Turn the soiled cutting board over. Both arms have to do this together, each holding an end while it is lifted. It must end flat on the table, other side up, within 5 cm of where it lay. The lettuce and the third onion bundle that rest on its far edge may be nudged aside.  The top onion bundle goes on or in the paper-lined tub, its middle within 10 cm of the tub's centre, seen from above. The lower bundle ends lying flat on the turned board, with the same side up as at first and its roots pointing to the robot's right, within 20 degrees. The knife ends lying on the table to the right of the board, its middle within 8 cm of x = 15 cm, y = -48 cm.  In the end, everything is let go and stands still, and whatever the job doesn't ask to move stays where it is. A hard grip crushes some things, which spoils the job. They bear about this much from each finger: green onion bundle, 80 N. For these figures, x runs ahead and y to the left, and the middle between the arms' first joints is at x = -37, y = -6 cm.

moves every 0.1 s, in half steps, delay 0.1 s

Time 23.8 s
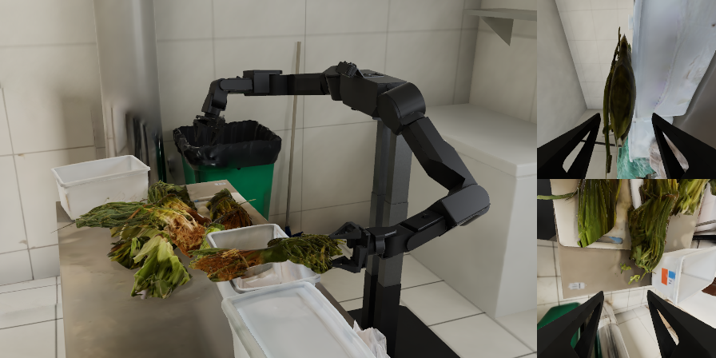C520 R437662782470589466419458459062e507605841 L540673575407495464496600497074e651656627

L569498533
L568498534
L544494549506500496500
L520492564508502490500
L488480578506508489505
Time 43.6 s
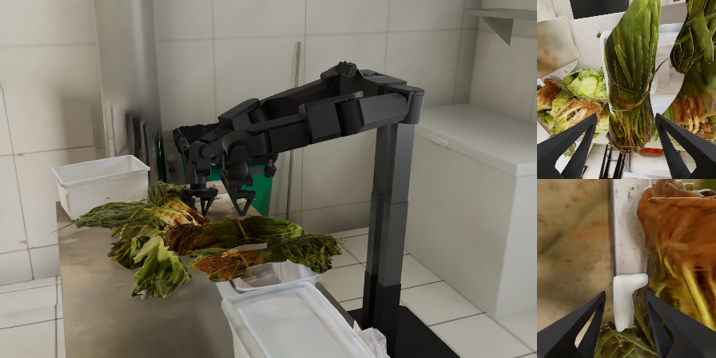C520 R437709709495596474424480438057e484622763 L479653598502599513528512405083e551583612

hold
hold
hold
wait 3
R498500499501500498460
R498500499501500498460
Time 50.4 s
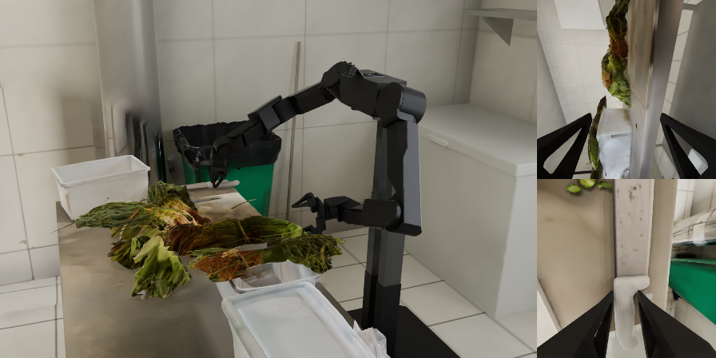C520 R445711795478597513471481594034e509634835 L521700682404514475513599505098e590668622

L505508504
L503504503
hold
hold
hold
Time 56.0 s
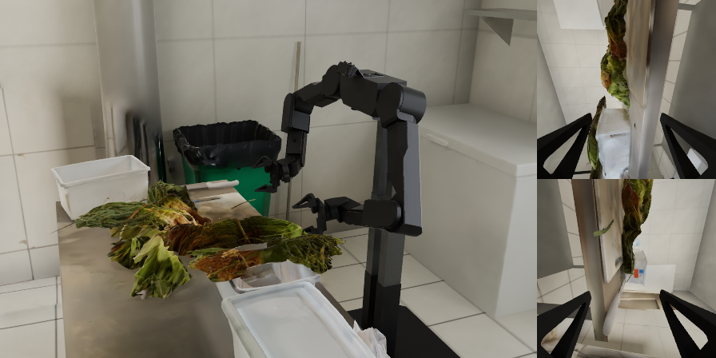C520 R486699779415512449489401495099e527636849 L522701683404514475513599505098e590669623

R504504499
hold
hold
R499512497 L497510497
R494522494 L493520495
R486544491 L488536492
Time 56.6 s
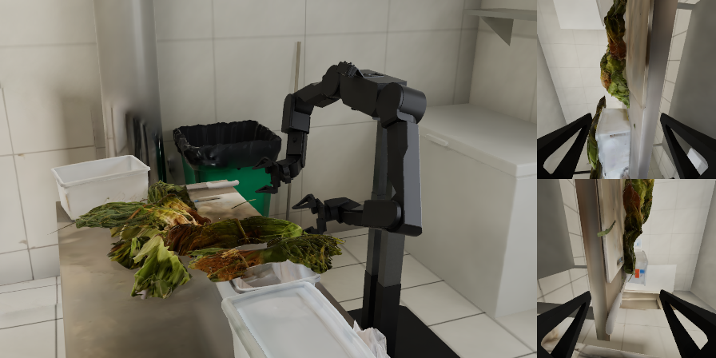C520 R487702779415512449488401495099e527639847 L521703682404514475513599505098e591670624

R480554491 L484548490e518520521
R471560492 L481554487e519522524
R467556493 L485556482
R455546491 L472548482
R441532486 L465544479
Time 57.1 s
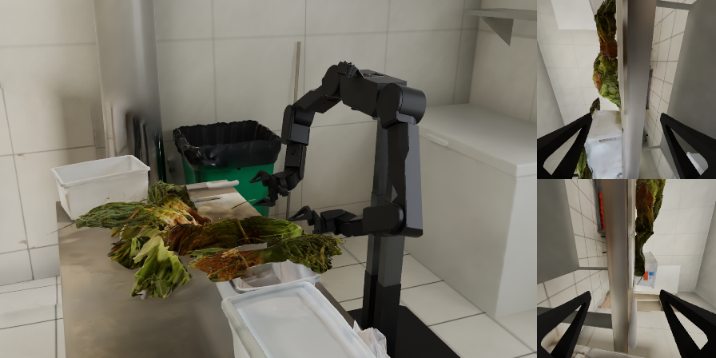C520 R483716775415515449486401495099e526648841 L517714681404514476513599505098e592673628

R431514485 L455534476
R429508486 L449524476
R427504483 L437508474
R426502483 L431502472
R443502487 L445502476
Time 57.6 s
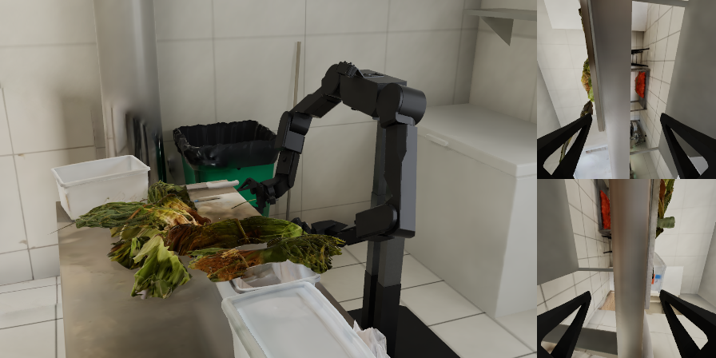C520 R471721771416515448486401495099e522653834 L510722678404516476515599505098e588675631

R456502493e498512487 L460504480
R472506501e505512493 L475508487
R479504505497506501500 L481506489
R493516508 L484506492
R494514504 L486512491
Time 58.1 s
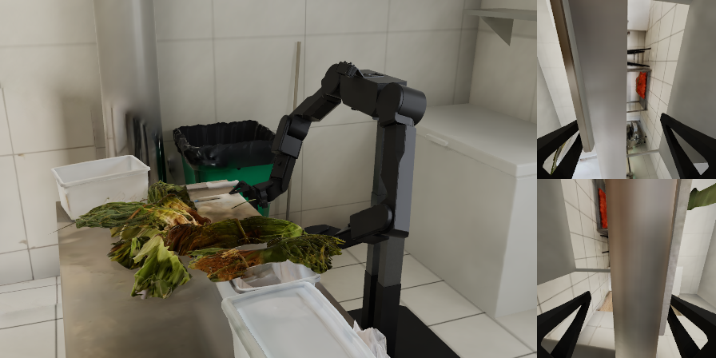C520 R464723769415514449487401495099e521656830 L505724676404514476513599506099e585676633

R492512504 L489516490
R492514504 L491522488
R494518504 L493530489
R495524507 L496540488495498496500
R507522511 L505542487494498494500
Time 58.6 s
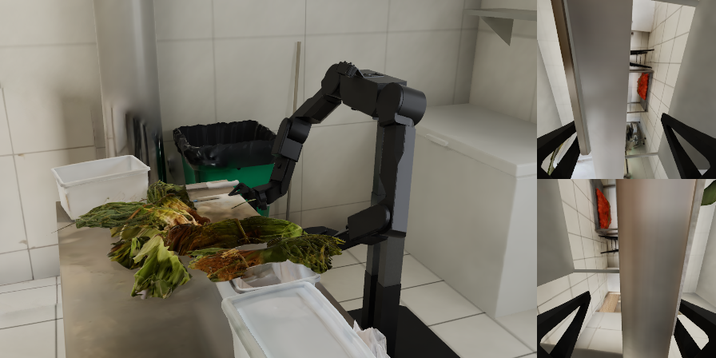C520 R463724768415511448489401497100e522658828 L502724676404511475509599508101e584677635

R500500500500500500500 L500500500500500500500
R500500500500500500500 L500500500500500500500
L501500503
hold
hold
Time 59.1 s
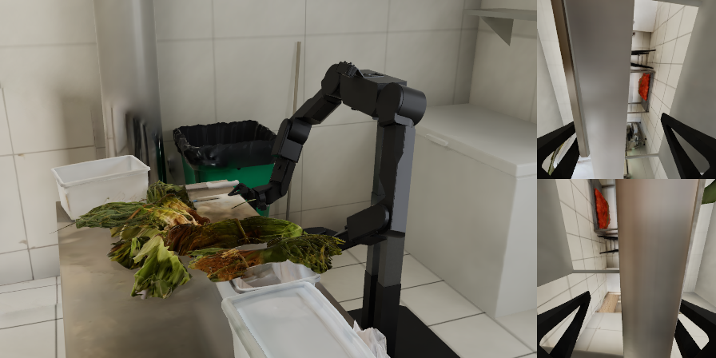C520 R463724768415510448490401498100e522659828 L502724676403510476508599508100e584677636

hold
R501508503503502497500 L503506499498500493500
R502514501504502495500 L502510501493498489500
R502516501504502495500 L499514497494500492500
R502520501 L497520497498502495500
R511520504 L505524498
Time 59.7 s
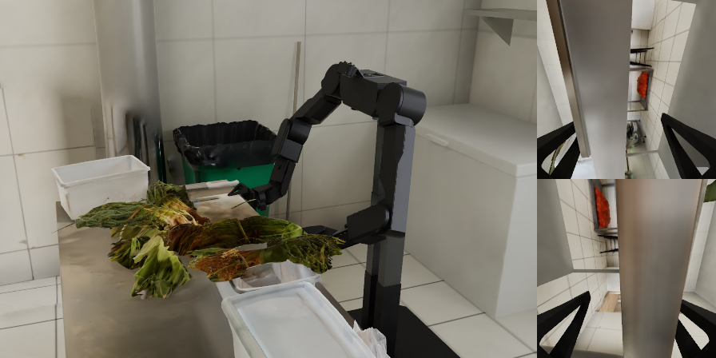C520 R462725768415510449490401497100e522659828 L502724677404512475510599508101e584677636

R521520507 L513526498496500494500
R540520512 L527526501494498494500
R559520520504500495500 L538524507494500494500
R569520526505498493500 L550526513496502492500
R572522531505496491500 L557526520498504493500
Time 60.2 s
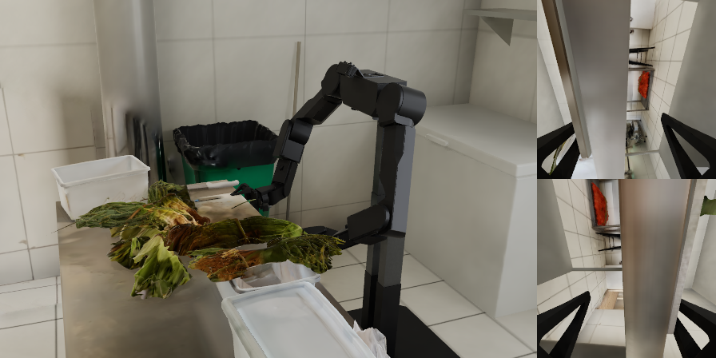C520 R466724769413509451491400499101e523660828 L503724676404511473510599506101e584677636

R552522527505496493500 L551526518500504494500
R546522525506498494500 L547524516501504492500
R548520525508498494500 L547522516499502491500
R554520527506496494500 L551520518499504491500
R540522525506498494500 L542522514498504493500
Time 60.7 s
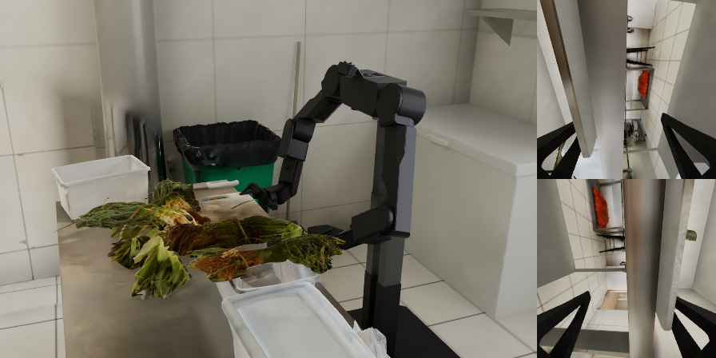C520 R475724771414508450491400499101e527660831 L508724679404511473509599507101e587678636

R534522523507498492500 L537520511498504493500
R534522524509498493500 L537520511498504493500
R539522526508498494500 L538520511498504493500
R539522526506498494500 L538520511498504493500
R538522526506498494500 L537518511498502493500
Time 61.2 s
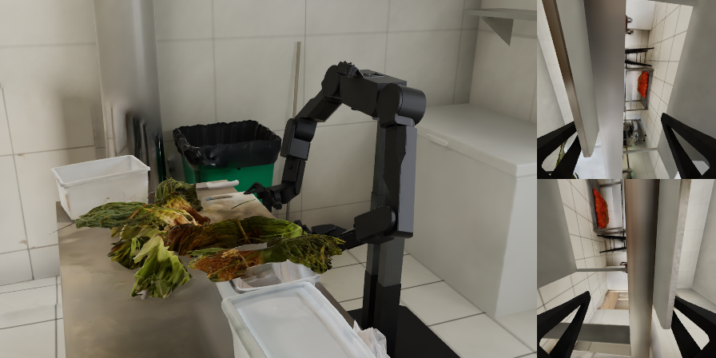C520 R478725772414508450491400500101e528660833 L511724680404511474510599507100e589678636

R538522526509498493500 L537518511498502493500
R533522526509498493500 L533518509498504493500
R528522523509496493500 L529518508498504493500
R524522521508498494500 L528518505498504495500
R524522523508498494500 L526518505498504495500
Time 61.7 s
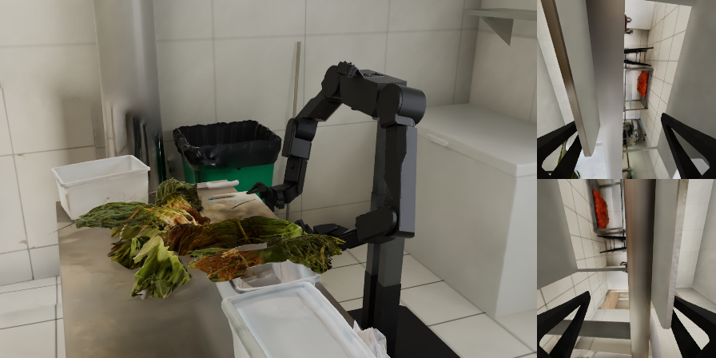C520 R481724772414508450490400500101e529660833 L513724680404512474510599506100e590678636

R522522521508498494500 L526518505498504493500
R520522522508498494500 L522518503498502493500
R520522522508498494500 L522516503498502495500
R520522522508498494500 L521516505
R520522522508498494500 L522518503499502496500
R515502518508498494500 L518498504499502496500
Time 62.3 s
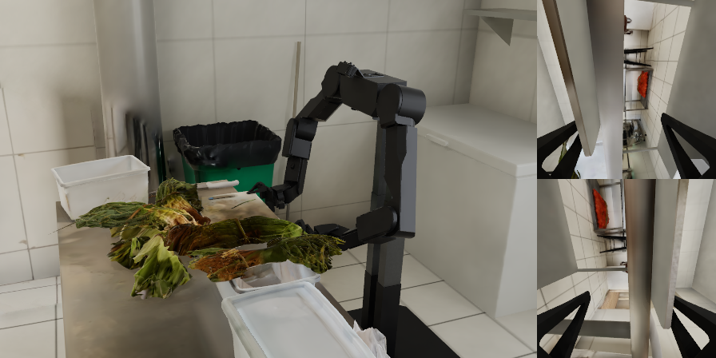C520 R481724772414508450490400500101e529659834 L514724681404511474510599506100e590678635

R509480512508498494500 L510478501498502495500
R499460508503496503470 L503458492497510503469
R482442504495496513470 L488442485499516516469
R467438503493498519460 L479440476495518521460
R462436506493498521472 L474440472492516523471
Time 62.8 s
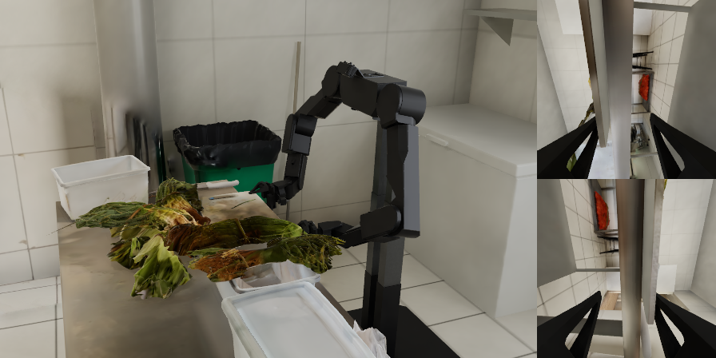C520 R482720773415508448492400498063e529656837 L516720680402510481509600503062e592675631

R466450507495500515460 L474454478495508515460
R473470512499502508460 L479470488499504508460
R481480512501502504473 L485480499500502506473
R486494510504500501494 L490496499497502501492
R488492509503500503494 L491496497497500501493
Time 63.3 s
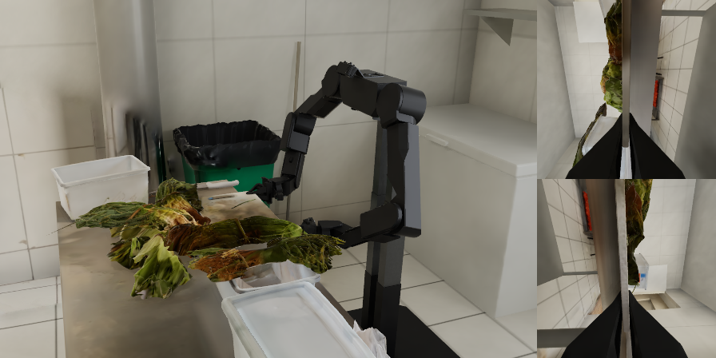C520 R479713772415500447499400502007e528654838 L513713677401501486501600501007e591672626

R490494511504502501494 L491494497497500501493
R490494509 L492496497
R490494509 L492496499
R490494509 L492496499
R490494509 L492496497
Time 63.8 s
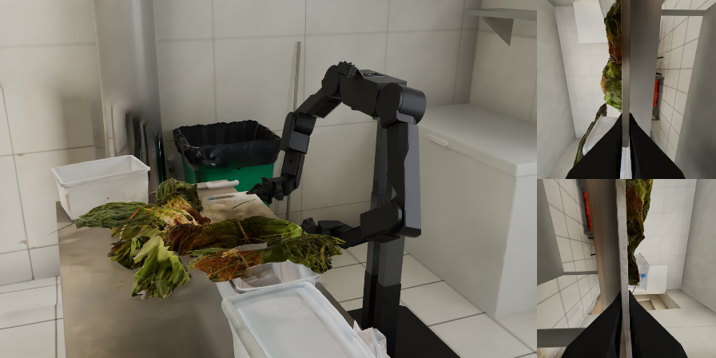C520 R479713772415500447499400502007e527652839 L513713677401501486501600500007e591670625

R490494509 L492496497
R490494509 L492496497
R490494509 L492496497
R490494509 L492496499
R492482510504496495494 L494484500501506496493
R493470508506492489494 L494472500504510489493
R495448513507488481494 L498450499509516480493
R502432511507482475494 L501432498512520477493
R506420513507478473493 L504422499515522476492
R511422510505478472493 L508424503517522476493
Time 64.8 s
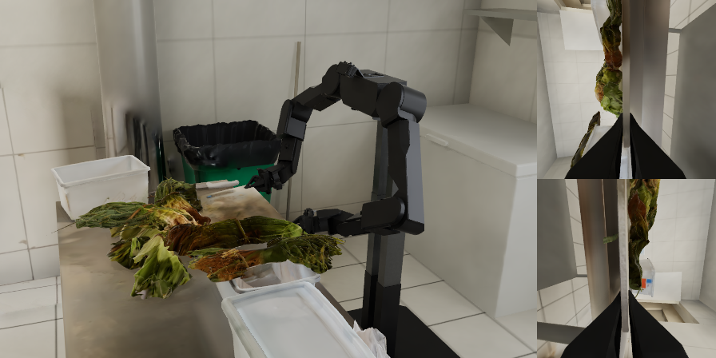C520 R478704772424519438480402494008e524637846 L512703677402520499520598506007e590660615

R514420509504478472493 L513422505518524479493
R516422508501478473494 L521424507518526479493
R521422507500478475494 L527426503519524477493
R522422503499480472494 L529424502520524479493
R520422503499480472494 L527424501521524482493e530420457
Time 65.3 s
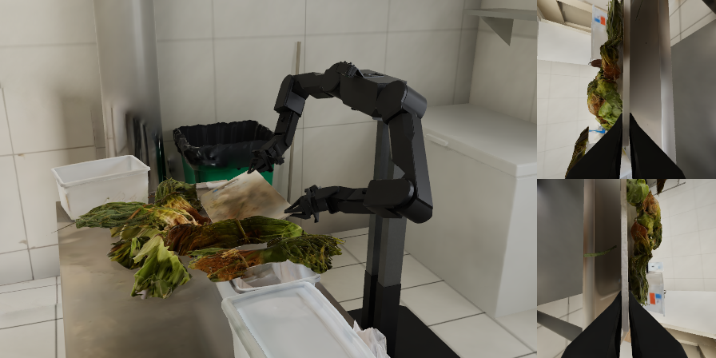C520 R483689772447539425455412486007e526614855 L515688677411539524543589515007e592642602

R515422499496480475494 L524424498521522482493
R508424496493482477494 L513426492521520482493
R502426494494482475494 L508428490521520482493
R498428493494482475494 L502430488522516484493
R494430494493482477494 L502432488522514486493
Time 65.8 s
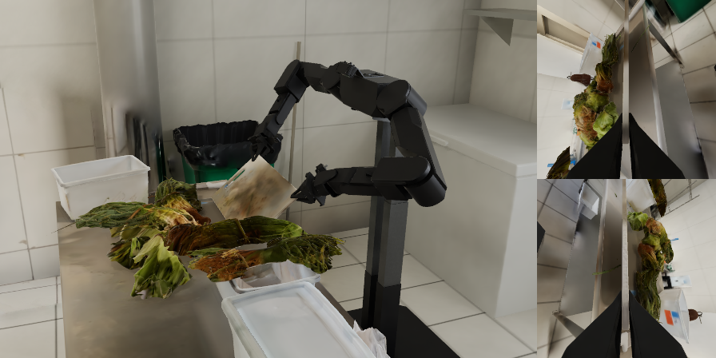C520 R487675771475549416435428478007e531601859 L520675677428549549565573522007e597624595

R492432493491484476494 L502434488524514487493
R484432490491486478494 L498434487524512487493
R483434488489486477494 L495440483524510487494
R479434482486486478494 L490442480523508489493
R474440476484486478494 L486448478522506491493
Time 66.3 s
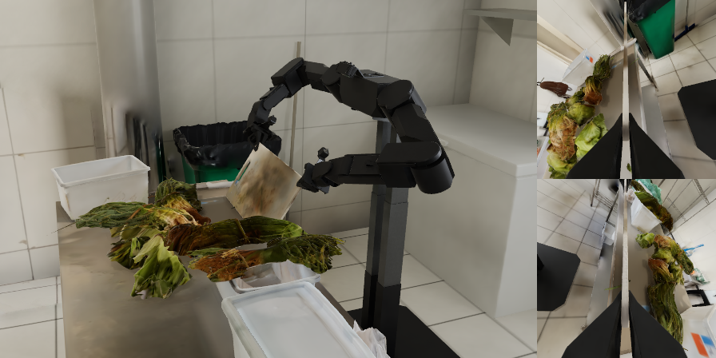C520 R490665770504548412419450469007e531599859 L525665677446547570582550529007e601614593

R474446478483488477494 L484450478524506491493
R469450479483490477494 L481452481526506492493
R467456478483490477494 L478456479528504493493
R460456475481492476494 L470458477528500493493e497504501
R455460478481494474494e457538470 L466460477530500493493e491510501
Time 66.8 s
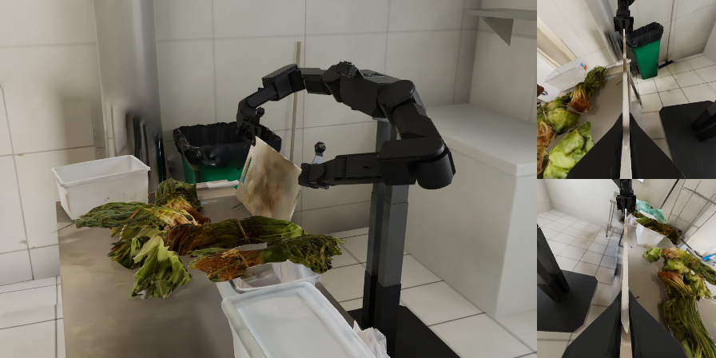C520 R489659766525536410412469464007e524604855 L525659674457537583589531533007e601611592

R449464482483496475494e458538468 L460468482532500492493
R449470482482498473494 L459484484530500487493
R463482489489502483494 L468484489519500494493
R465484490492504493494 L472492490511498500493
R470484494492502493494 L477494494511500500493
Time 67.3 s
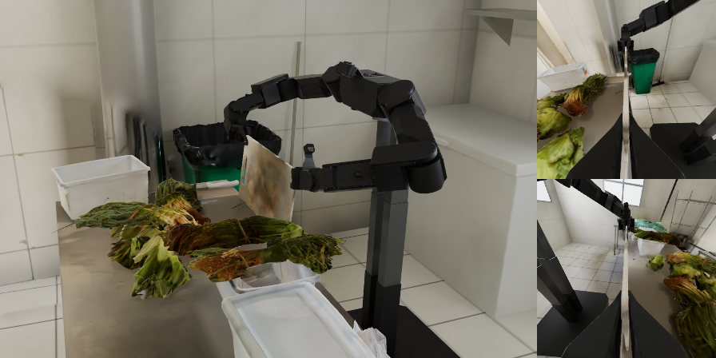C520 R482657763536521409409488461007e514612847 L519656671461522590592513537007e597615593

R468488493492502493494 L473496493511498498493
R473492493494502494494 L475496491511498498493
R477492494496502494494 L477498492509498499493
R477492494496502494494 L477498492507498498493
R477492492494500494494 L478500490507498498493
